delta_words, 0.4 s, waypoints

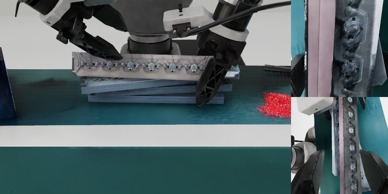R -42 163 499, 70 64 32, -12 55 -83, 46. L 76 244 517, -35 94 4, 7 -1 100, 82. Camera 264, -1 45 89, 100 2 0

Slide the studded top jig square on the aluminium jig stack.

R right 22 down 14 near 12 tipaway 16 cw 4 tipright 5 open 1 L right 0
